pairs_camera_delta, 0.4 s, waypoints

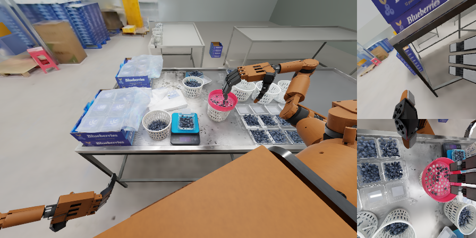R 410 -130 722, 29 79 54, 46 38 -81, 112, tips -129 -32 146, -221 -158 111, -199 -191 107, -171 -216 95. L -525 388 668, -67 -33 67, 72 -52 46, 121, tips -132 38 143, -216 178 107, -192 209 104, -161 233 94. Base. Head -26 49. Camera 676, 0 -67 -75

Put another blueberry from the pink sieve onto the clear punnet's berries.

R: position x=+45 y=+6 z=+31 rotation rx=+3.4 ry=-0.6 rz=-1.4 grip=-1 thumb thumb_x=+0 thumb_y=+0 thumb_z=+0 index index_x=+0 index_y=+0 index_z=+0 middle middle_x=+0 middle_y=+0 middle_z=+0 ring ring_x=+0 ring_y=+0 ring_z=+0 | L: position x=+0 y=+0 z=+0 thumb thumb_x=+0 thumb_y=+0 thumb_z=+0 index index_x=+0 index_y=+0 index_z=+0 middle middle_x=+0 middle_y=+0 middle_z=+0 | base forward=+0 left=+0 turn_left=-0.2 | head pan=+0.0 tilt=-0.1
